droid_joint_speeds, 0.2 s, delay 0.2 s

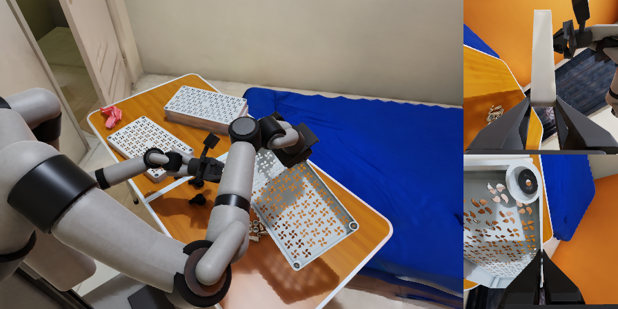R joints -43 42 -39 -111 -37 54 -68, 592 -185 290, 53 -5 -85, 83 -16 53, 2. L joints 21 10 -16 -121 50 34 -27, 448 -70 207, 55 -82 16, -55 -21 81, 35. Camera 134 -507 860, 40 56 -73, 82 -58 0

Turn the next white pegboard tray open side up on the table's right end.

[-0.21, -0.32, -0.32, 0.65, -0.16, -0.11, -0.46, 1.00, 0.21, -0.12, 0.06, 0.02, 0.44, 0.33, 0.33, 1.00]
